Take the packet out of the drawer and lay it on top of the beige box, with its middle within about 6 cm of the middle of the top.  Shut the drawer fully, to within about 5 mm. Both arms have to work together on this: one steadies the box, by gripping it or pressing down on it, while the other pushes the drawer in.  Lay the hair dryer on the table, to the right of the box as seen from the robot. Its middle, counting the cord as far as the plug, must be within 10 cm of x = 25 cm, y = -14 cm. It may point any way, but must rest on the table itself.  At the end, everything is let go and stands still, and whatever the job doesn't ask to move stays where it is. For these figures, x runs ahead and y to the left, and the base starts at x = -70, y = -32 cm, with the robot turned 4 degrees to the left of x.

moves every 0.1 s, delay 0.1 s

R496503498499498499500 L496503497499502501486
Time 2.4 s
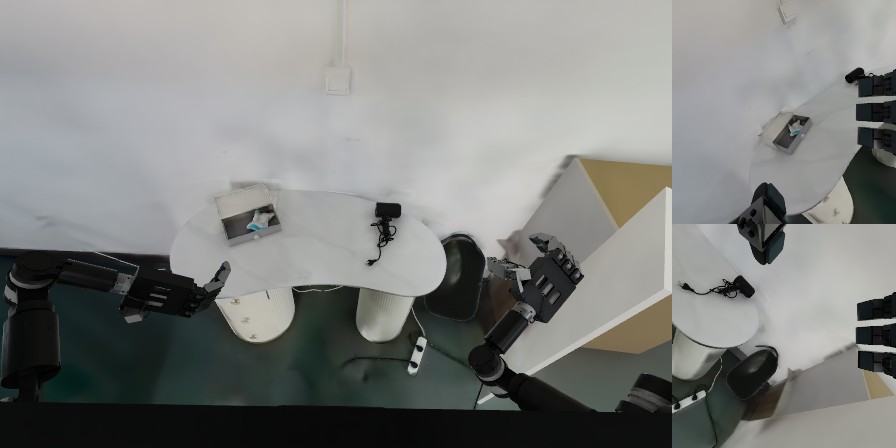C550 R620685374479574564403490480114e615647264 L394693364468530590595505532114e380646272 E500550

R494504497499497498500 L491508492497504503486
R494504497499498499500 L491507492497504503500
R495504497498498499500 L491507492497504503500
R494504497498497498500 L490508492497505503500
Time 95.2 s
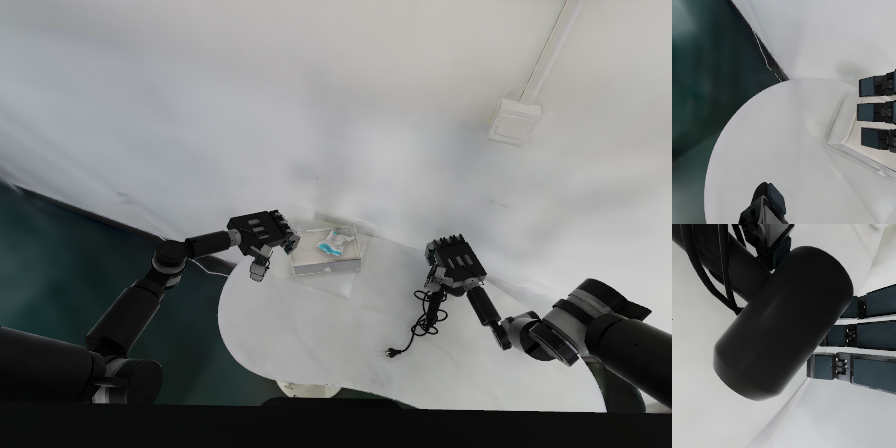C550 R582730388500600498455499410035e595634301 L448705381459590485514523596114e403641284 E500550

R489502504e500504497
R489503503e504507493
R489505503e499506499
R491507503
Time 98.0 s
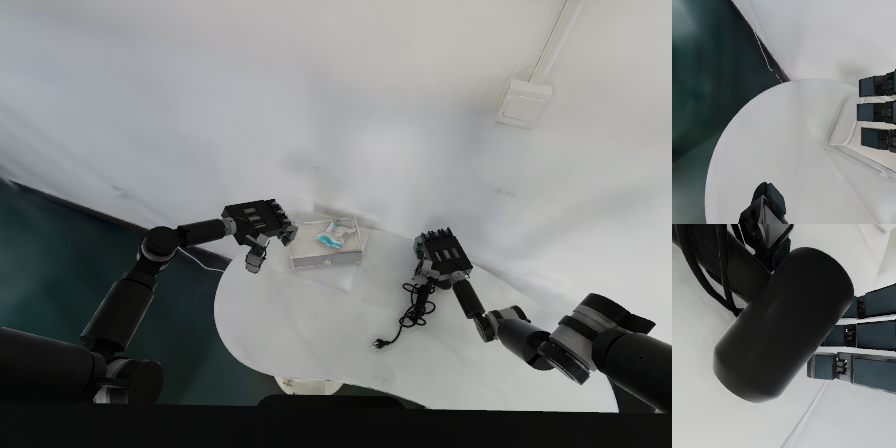C550 R573728393498600500455499411035e598638295 L447694381459590485513523596114e404641284 E500550

R500504500
R500504500
R501503499
R501503499
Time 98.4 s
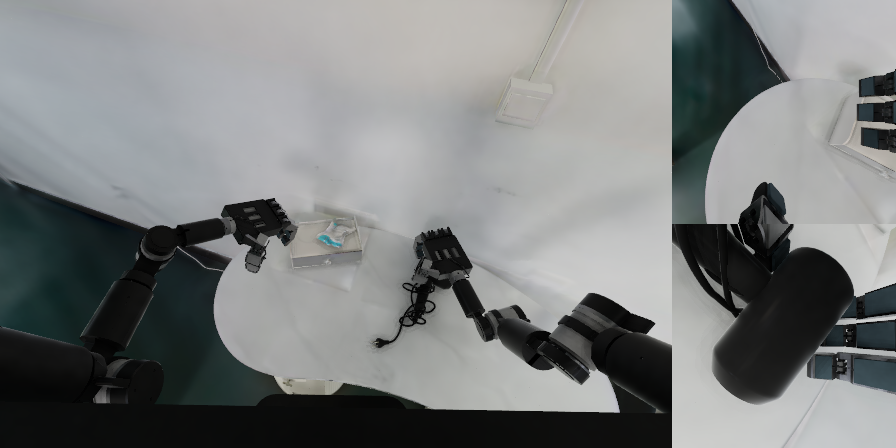C550 R573727394497600500455499411035e598638296 L447693381459590485513523596114e404641284 E500550

R501502499
R501502499
R501502499
R501502499
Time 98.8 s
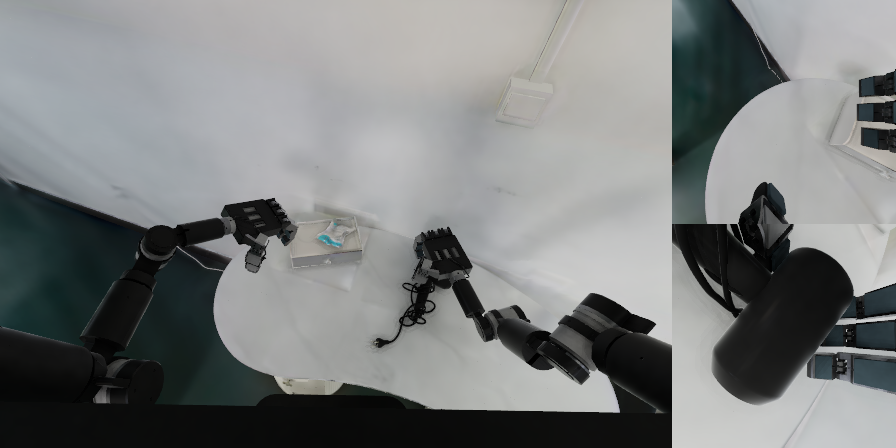C550 R572727394497600500455499411035e598638296 L447693381459590484513523596114e404641284 E500550

R501502499
R501502499
R501503498
R501503498
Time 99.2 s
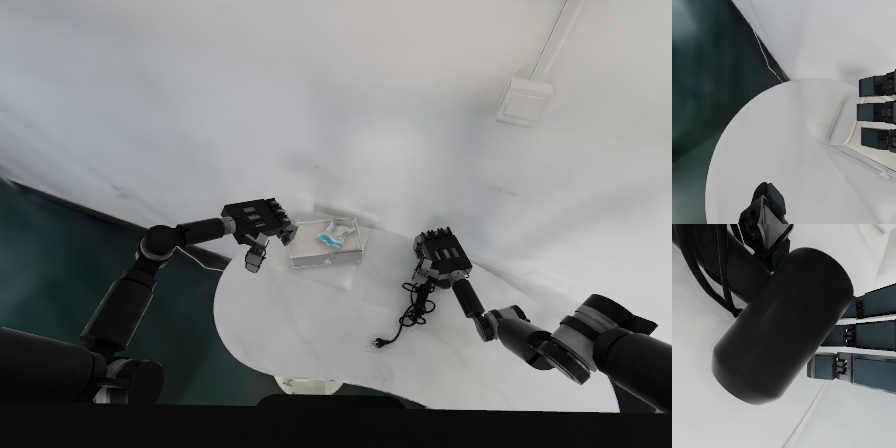C550 R572727394497600500455499411035e599638295 L447693381459590485513523596114e404641284 E500550

R501502499
R501502499
R501502499
R501502499
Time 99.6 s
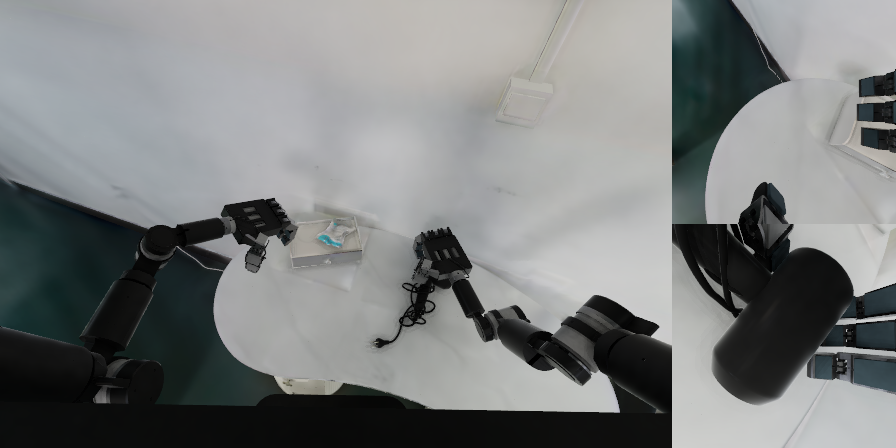C550 R572727394497600500455499411035e599638295 L447693381459590484513523596114e404641284 E500550

R501503499e495500501
R501503499e494499502
R500502499
R500502499
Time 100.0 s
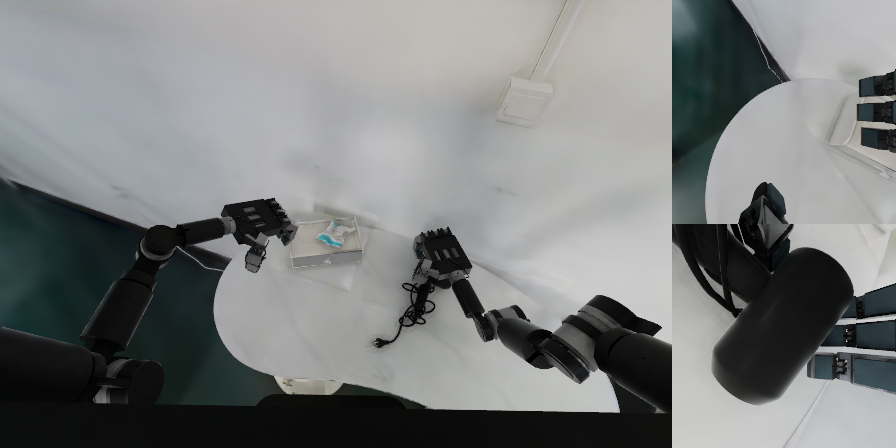C550 R572727394497600500455499411035e599637296 L447693381459590484513523596114e404641284 E500550

R501502499
R501502499500500499540
R501502499500500499540
R500501500500500500528
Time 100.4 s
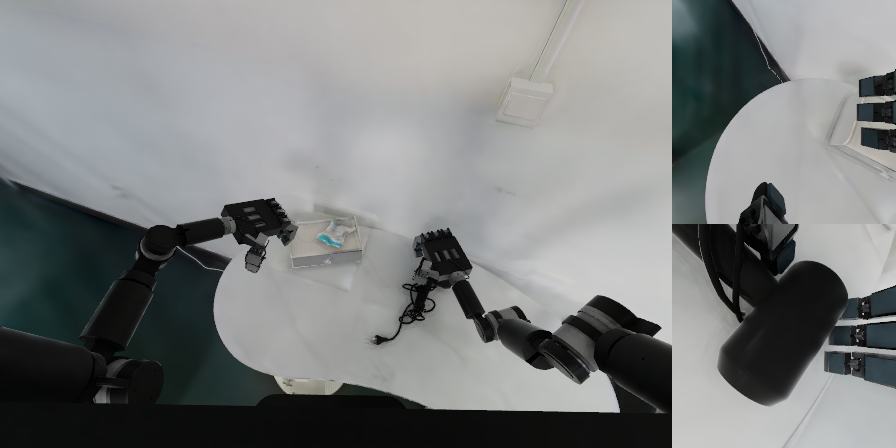C550 R573728393499600500455499411068e599638296 L447693381459590484513523596114e404641284 E500550

R500501500500500500516
hold
hold
hold
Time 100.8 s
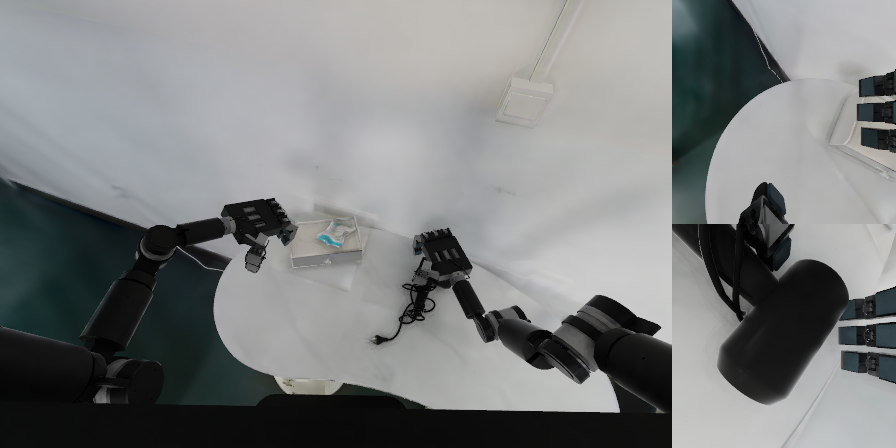C550 R573728393500600500455500410089e599637296 L447693381459590484513523596114e404641284 E500550

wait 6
R500495500
R500490500
R500487500
R499487500e540519463 Le499502500
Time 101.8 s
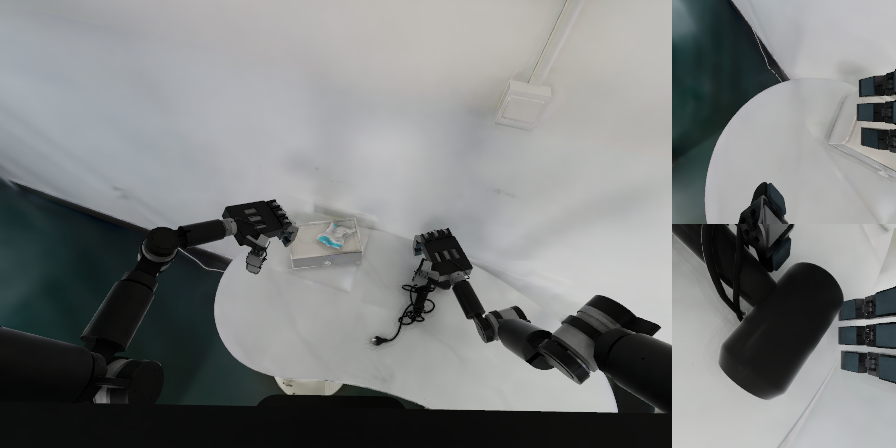C550 R573729393500600500455500411089e600639294 L448694381459590485514523596114e404642284 E500550

R500486501e546526457 Le499507500
R501483499e533517467 L499506501
R506491495 L500503500
R502491498
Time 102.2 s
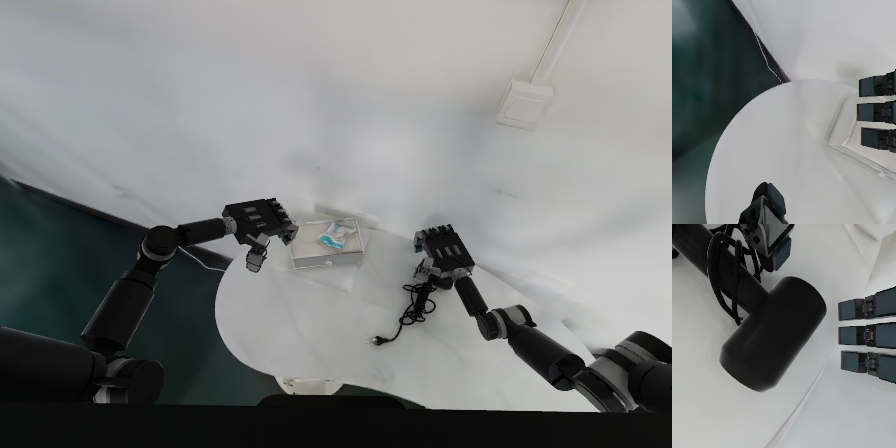C550 R573722392500600499456499410089e611643283 L448693382459590485514522596114e404641284 E500550

R501490499
R500488501
R501490499
R500489500
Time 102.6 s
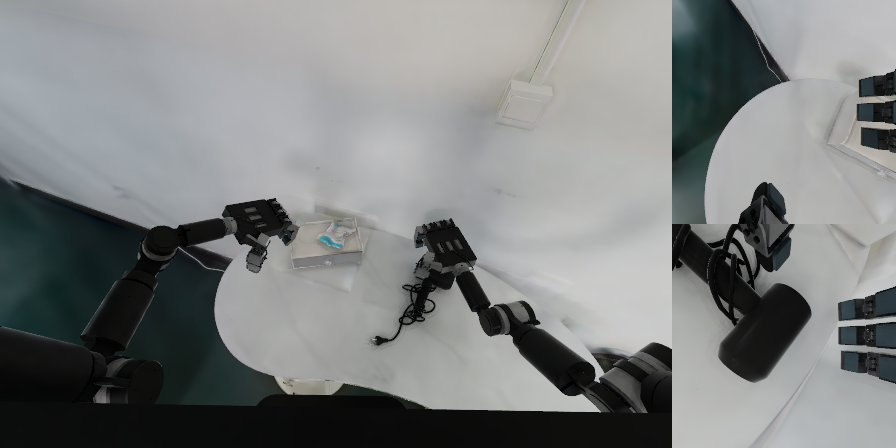C550 R572716393500600500456500410089e615644279 L448693382459590485514523596114e404641284 E500550

R499489499
R500489498
R499490496
R498491494
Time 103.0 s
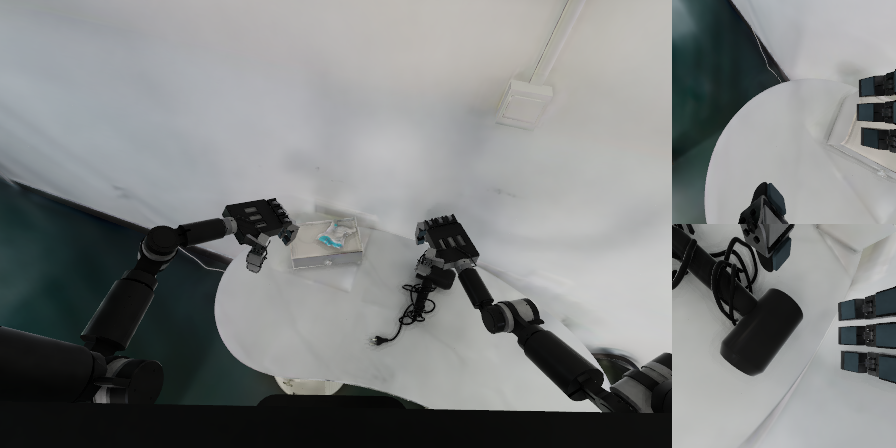C550 R572711392500600500456500410089e618644276 L448693382459590485514523596114e404641284 E500550

R497492493
R497492492
R497492491
R497493491
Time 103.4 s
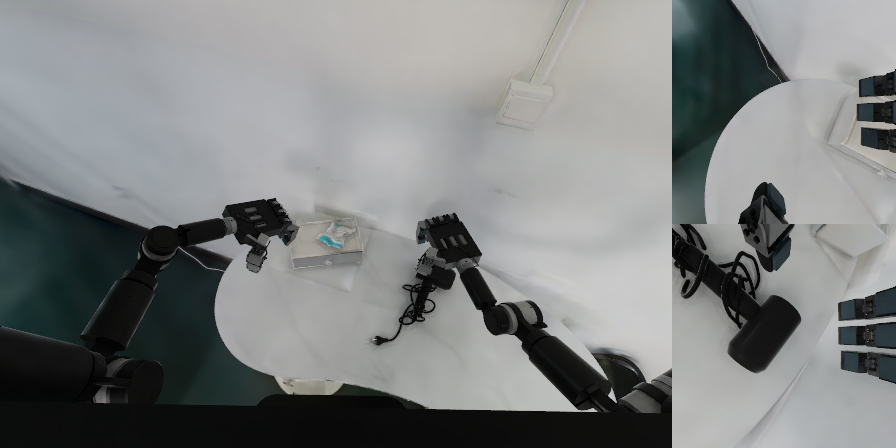C550 R571707389500600500455500410089e619645271 L448693382459590485514523596114e404641284 E500550

R497493492
R497493492
R498496495
R499500498
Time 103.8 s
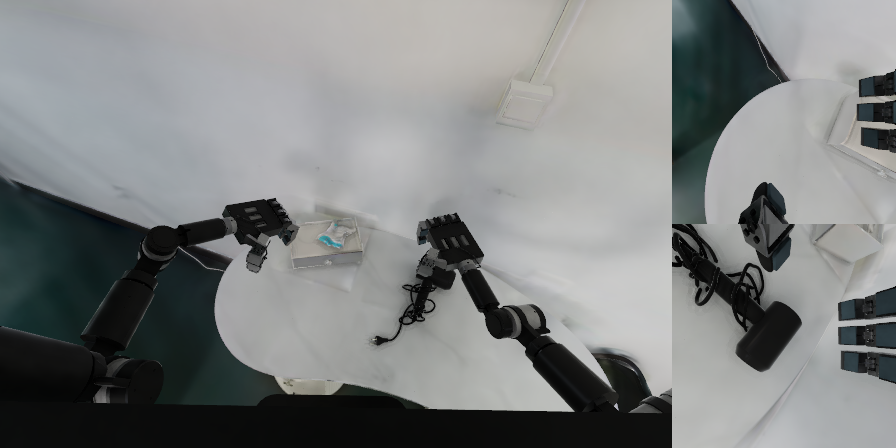C550 R570704386500600500455500411089e620645267 L448693382459590485514523596114e404641284 E500550

hold
hold
hold
hold
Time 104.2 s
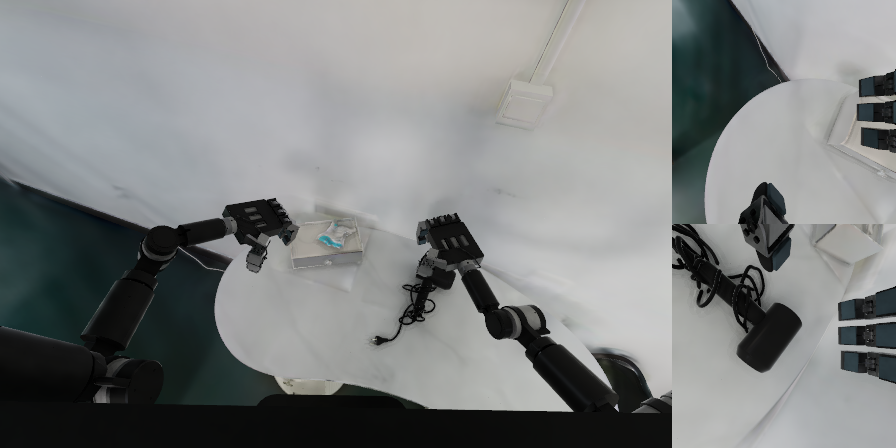C550 R570704386500600500455500411089e619645266 L448693382459590485514523596114e404641284 E500550

hold
hold
hold
hold
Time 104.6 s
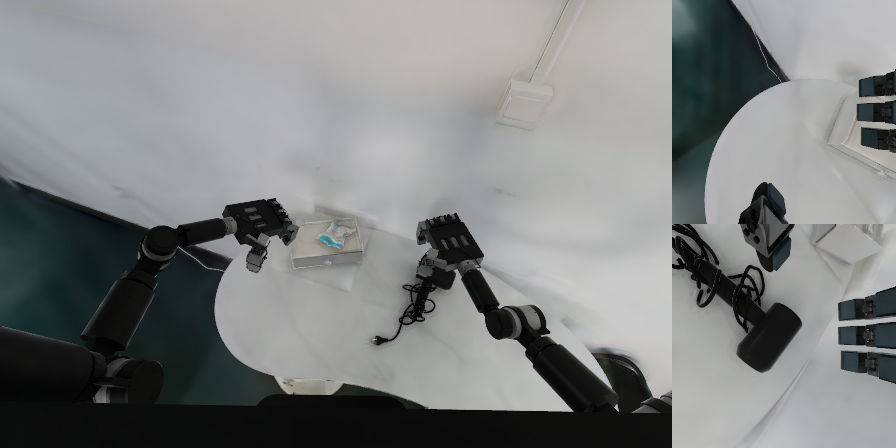C550 R570704386500600500455500411089e619645266 L448693382459590485514523596114e404641284 E500550

hold
hold
hold
hold
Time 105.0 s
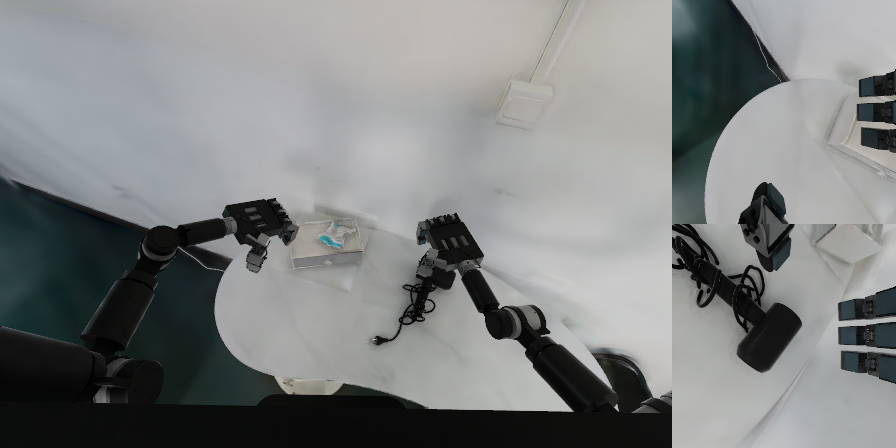C550 R570704386500600500455500411089e619645266 L448693382459590485514523596114e404641284 E500550

done
